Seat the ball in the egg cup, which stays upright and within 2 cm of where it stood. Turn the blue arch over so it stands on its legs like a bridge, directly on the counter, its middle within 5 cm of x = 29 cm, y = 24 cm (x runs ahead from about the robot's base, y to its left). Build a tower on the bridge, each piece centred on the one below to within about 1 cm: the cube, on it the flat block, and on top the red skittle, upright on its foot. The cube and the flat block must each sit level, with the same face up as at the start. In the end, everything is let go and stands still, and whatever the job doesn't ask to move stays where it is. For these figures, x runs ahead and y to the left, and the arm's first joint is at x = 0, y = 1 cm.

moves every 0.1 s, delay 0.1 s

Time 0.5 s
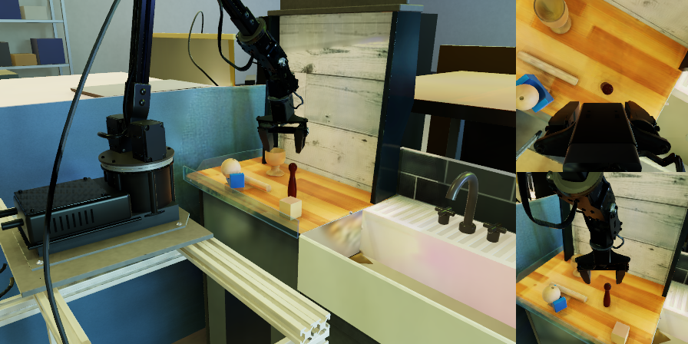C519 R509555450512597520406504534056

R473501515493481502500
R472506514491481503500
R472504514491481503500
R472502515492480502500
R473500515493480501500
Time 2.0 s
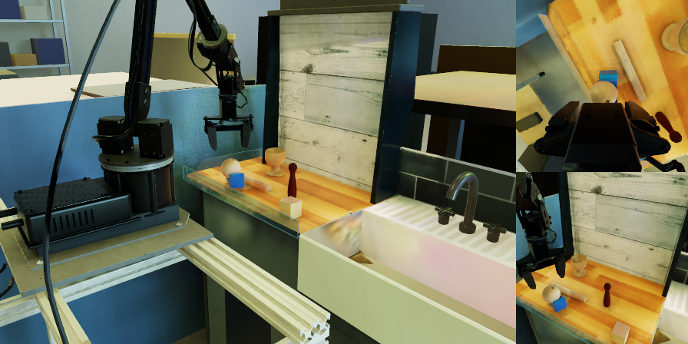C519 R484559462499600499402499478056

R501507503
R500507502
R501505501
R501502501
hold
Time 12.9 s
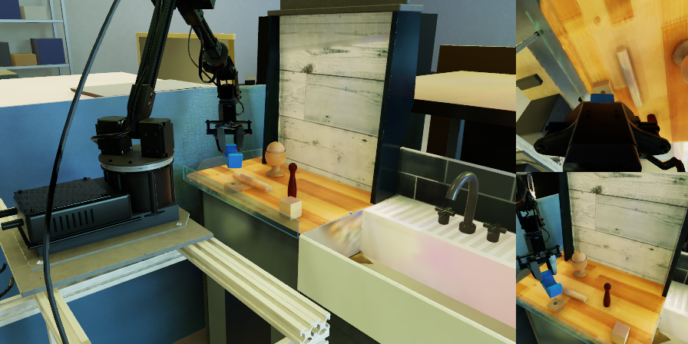C519 R483562470501595468407490465029

R497496507514493512490
R498497507514493511490
R498497506514493511490
R497498505514493512490
R498497506514493511490
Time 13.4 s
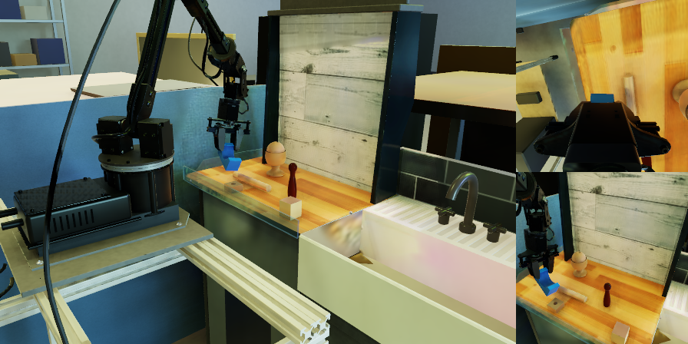C519 R481562475483598491417481448029

R498498506514493511490
R498497506514493511490
R499497505513493511490
R498499505513493511490
R497503505512493512490
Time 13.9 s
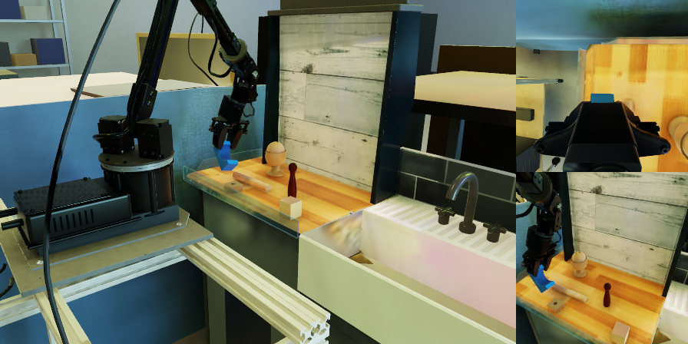C519 R479561478463592511431480431029

R496503503511493513490
R495502502511492514490
R496499505513492513490
R499497509514493511490
R499499508513493512490
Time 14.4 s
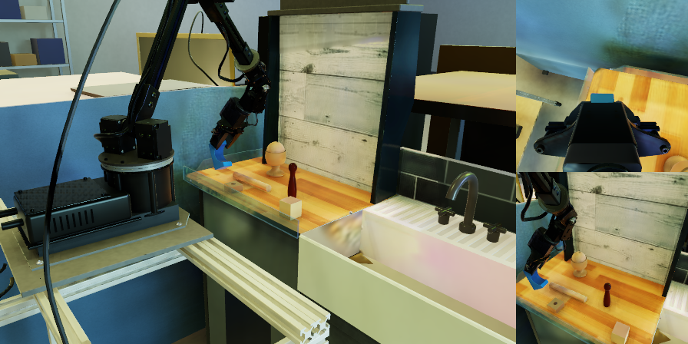C519 R476561481441578522447483417029

R499499508514493512490
R499500507514493512490
R498499506513493512490
R498501506512493511490
R499504506512494510490
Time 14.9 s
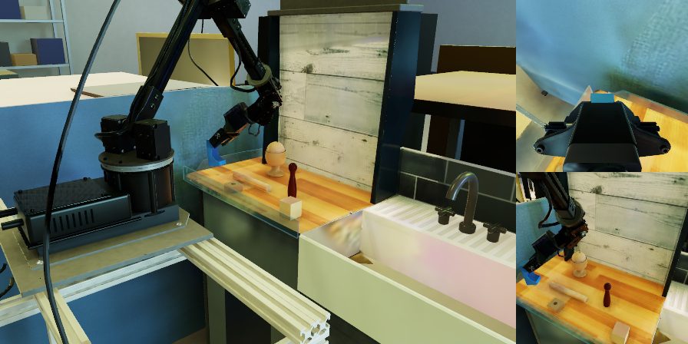C519 R474561485423557528462494408029

R500507503507497507490
R501508501503499503490
R501506502
R501505502
R501506501
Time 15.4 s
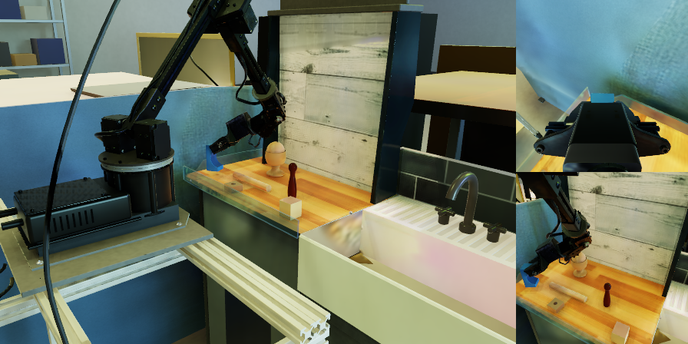C519 R474565485419551528465498406029

R501503501
hold
R501498501
R501498501
hold
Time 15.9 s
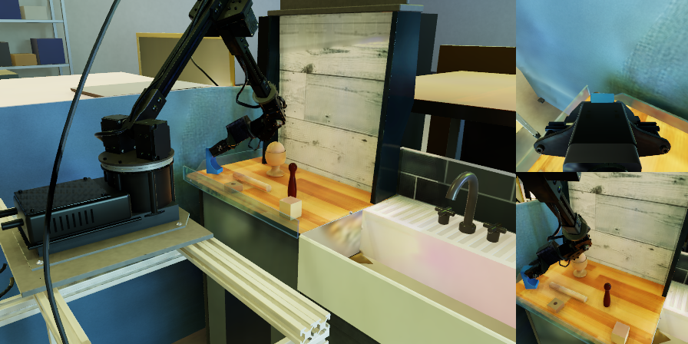C519 R474566485419550529466498406029

hold
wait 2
R501505502501501500490
R503509504501502498490
R502510502
R500506500
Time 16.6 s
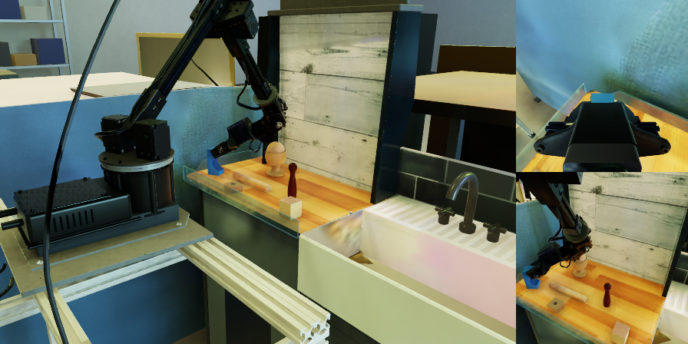C519 R474568486420551531464499407029

R500503500500500500522
R500501501500500500522
R500502501500500500518
hold
hold
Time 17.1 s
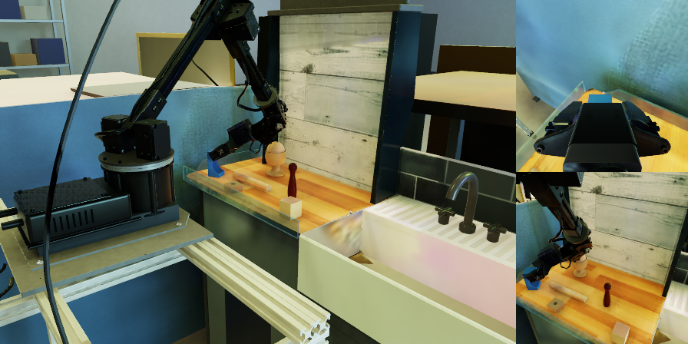C519 R474568486420551531464500407050

hold
hold
R498500498498500497500
R496499497495499494500
R496499498494499489500
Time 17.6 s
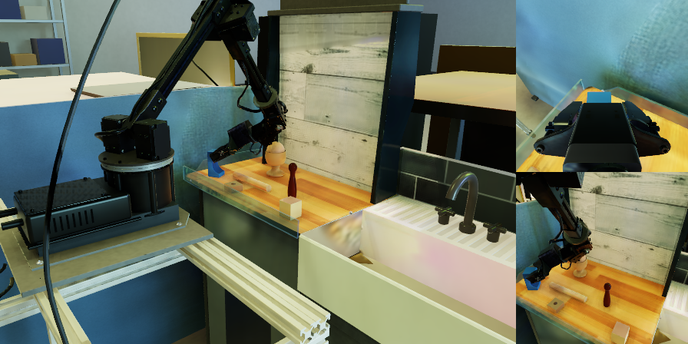C519 R475569486422554531463500407050

R497498499494499485500
R495497500493499483500
R495498500493499482500
R494498500493498482500
R495498500493498482500
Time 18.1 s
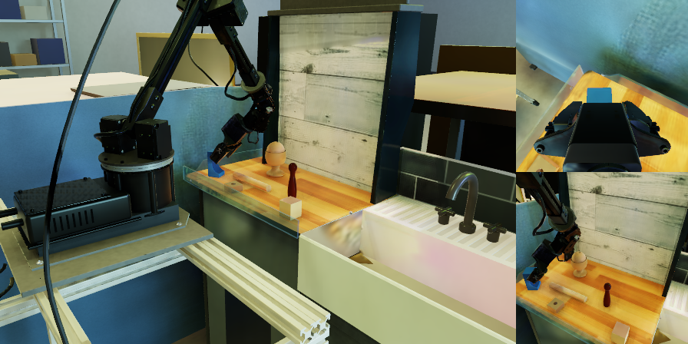C519 R476570486442578523463500407050

R494498501494498483500
R494498500494499483500
R495498500494499482500
R495498501494499482500
R495496503494499482500
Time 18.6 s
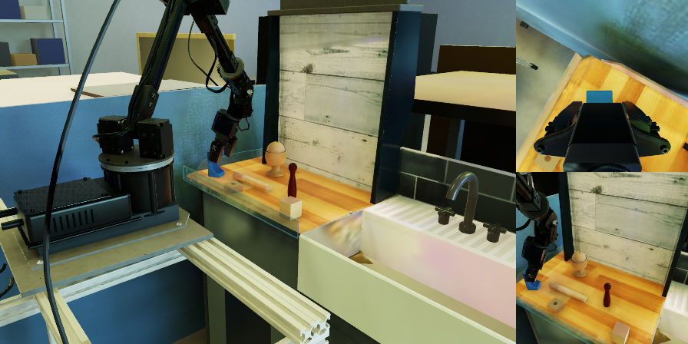C519 R476571486471595512463500407050

R495494507495498482500
R495497504495498485500
R495500500494499487500
R495502497493499489500
R495501498493499487500
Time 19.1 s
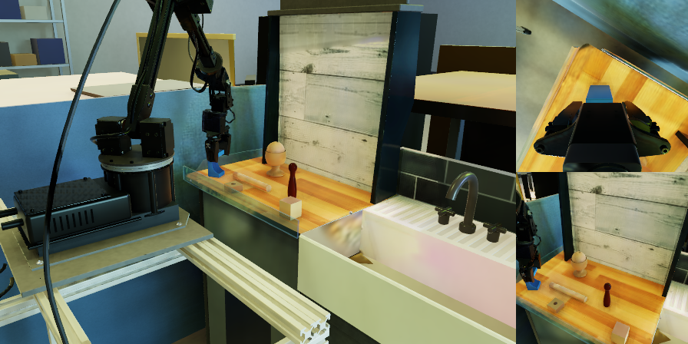C519 R475570486497600502463500407050

R496501499492499483500
R495501500492499482500
R494501500493498482500
R495501500493498482500
R496501500492499482500
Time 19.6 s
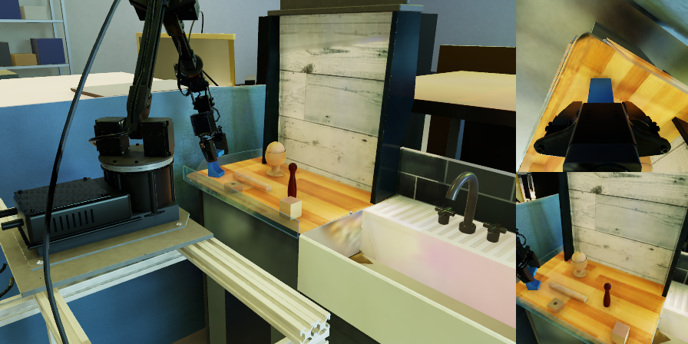C519 R475570486528595489463500407050

R496501501493500482500
R495501501493499482500
R495500501493499483500
R495500501494499484500
R496501501496499488500
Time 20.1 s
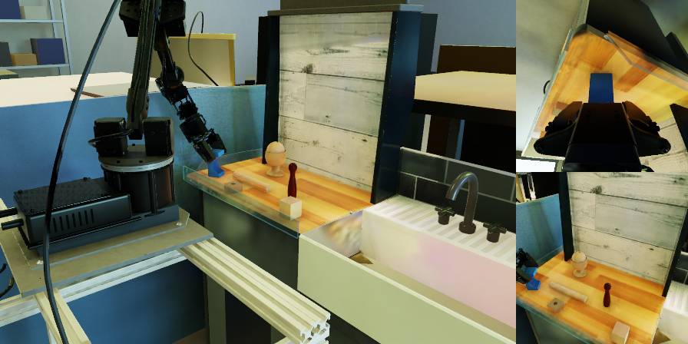C519 R475570486555580478463499407050

R497500501498500492500
R498499501499500496500
hold
hold
hold
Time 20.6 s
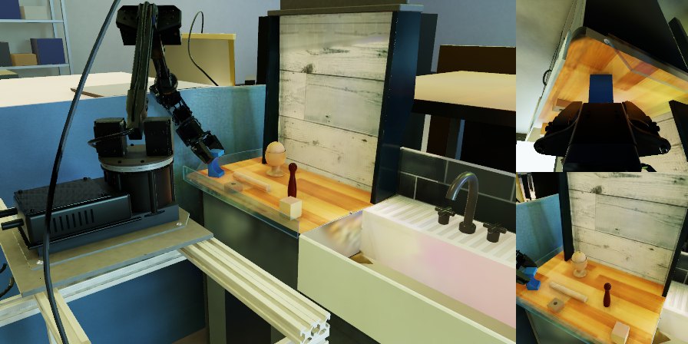C519 R474571486559577476464499407050

R499499500500500499460
R500499500500500499460
R500500500500499499464
R500499500500500499472
R500500500500500500472
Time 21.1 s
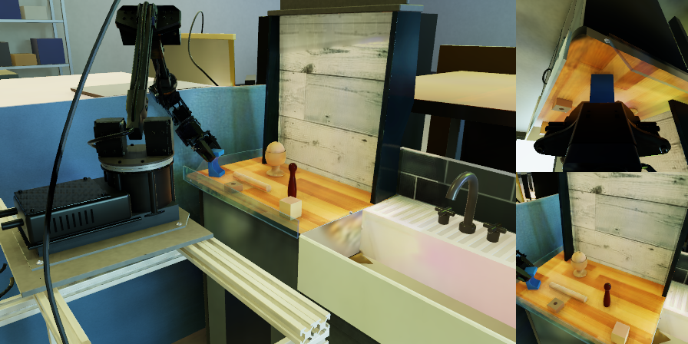C519 R474570486560576476464499407029

R500500500500500500472
R500490498500500502490
R501478497500500504490
R501482500505500510490
R501490503509499516490
R503497501509499518490
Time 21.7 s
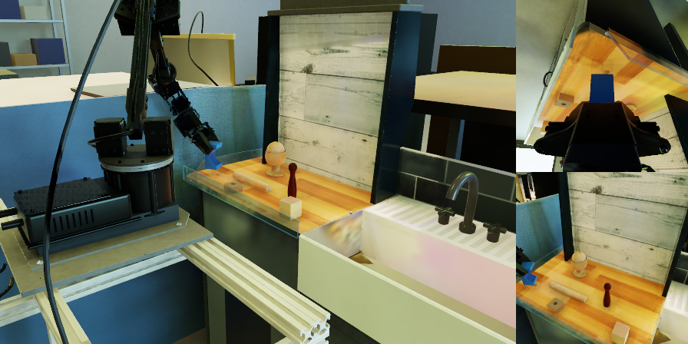C519 R472566487552584482466501406029

R505498498508501519490
R505496498508502519490
R506497498508502518490
R506497499508501518490
R506497498508501518490
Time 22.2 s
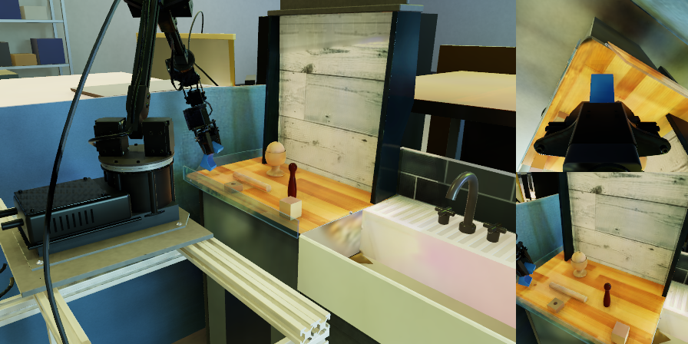C519 R473567486520598493465500406029

R506497499508501518490
R507497498508502518490
R506498498508502518490
R506498498508502517490
R507498499508502517490
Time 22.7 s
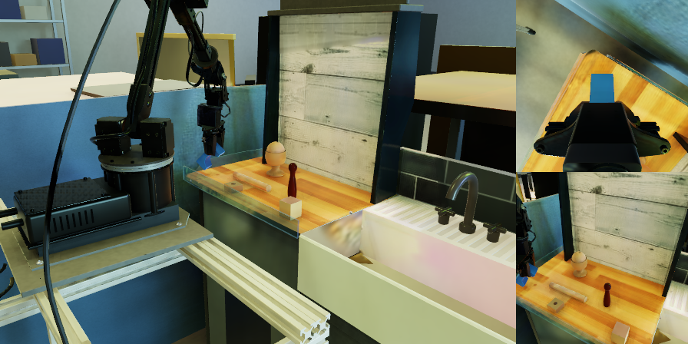C519 R473567486487599505465500406029

R507498499508502518490
R505501496506502519490
R504505492504501519490
R504504493504501519490
R505503495505502520490
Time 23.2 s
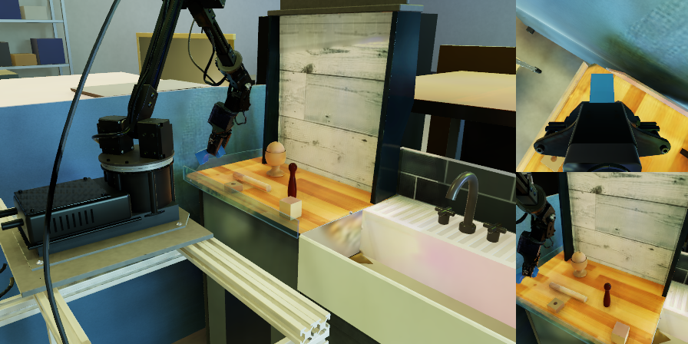C519 R473567485455588515466499406029

R507500499508502519490
R507499502509502518490
R506502501507502517490
R507505500507502516490
R505507500504501509490
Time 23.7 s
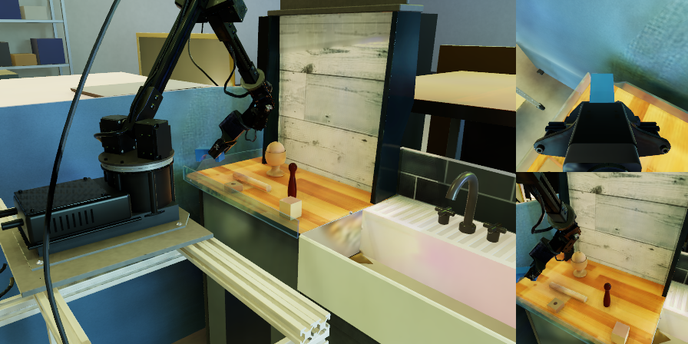C519 R474567484429566525466499406029

R505508499501501503490
R503505501
R502506501
R502506502502501501490
R502503502
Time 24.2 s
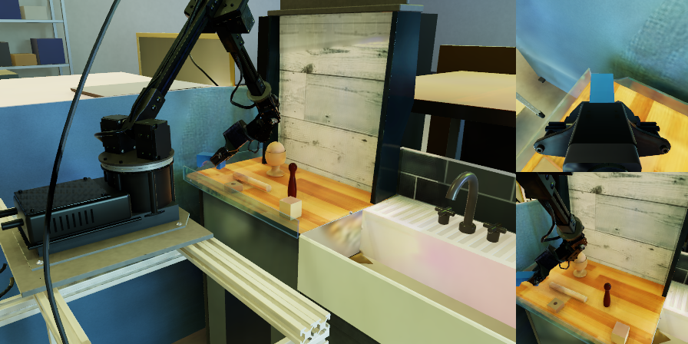C519 R474572484427564525466497406029

R503500501
R503499502
R503499502
R504499502
R503498502
R502500501
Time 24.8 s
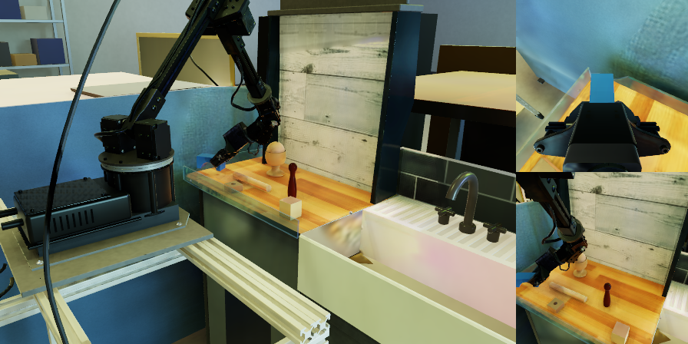C519 R474572484427563525466498406029

R502499501
hold
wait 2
R502509501500501499490
R504517502501502498490
R503516500
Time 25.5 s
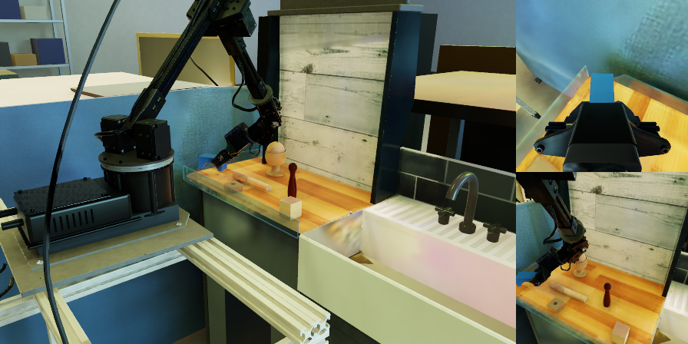C519 R475574485428564528464500407029

R501510499
R501503501500500500518
R500501501500500500518
R500502499499500500515
hold
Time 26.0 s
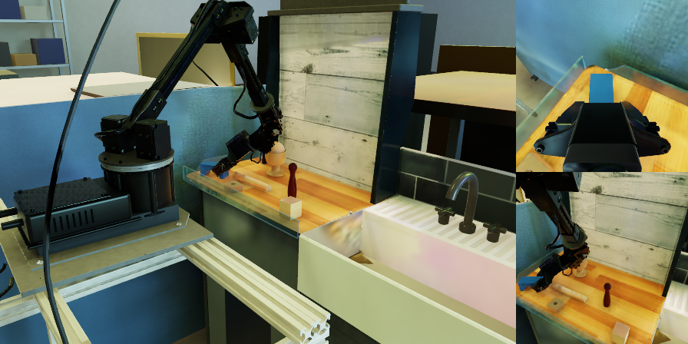C519 R476577485428564528464500407045

hold
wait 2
R499487498
R497476495498499501500
R497458496
R500447498
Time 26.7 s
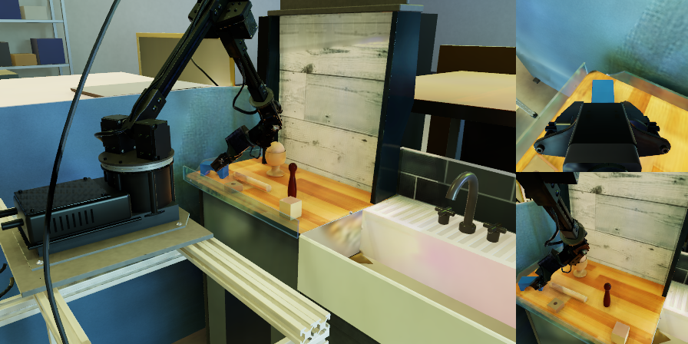C519 R475569484427563527464498407046

R504451493498504499500
R507460488495510498500
R511480483492514497500
R514493483492517496500
R514500481491518497500
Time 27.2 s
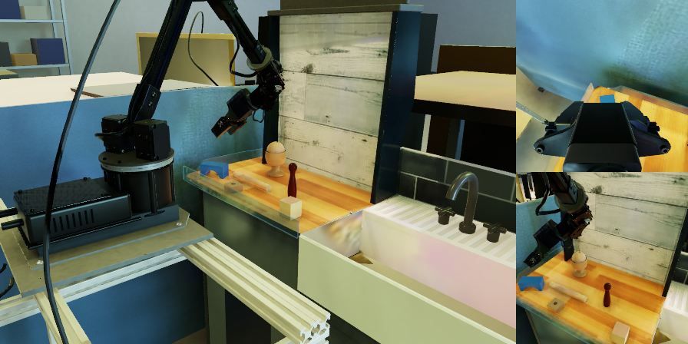C519 R479554479435568534447492416046

R513499480490518498500
R512498480490517498500
R512498481491517497500
R512499480491518497505
R513499480491518498505
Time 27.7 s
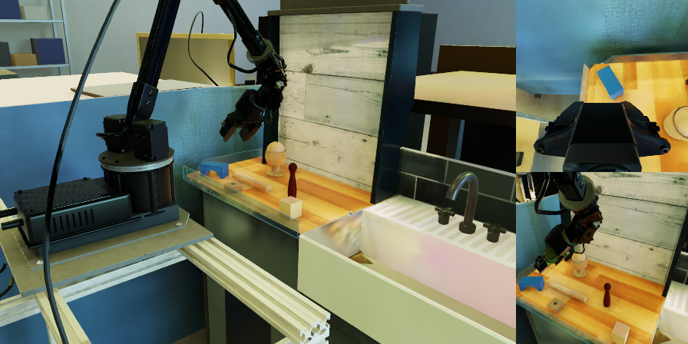C519 R486555470450577541422481440048

R513498480491517498500
R513498480491517498500
R512498480491517498500
R512499480491517497500
R512498480491517497500
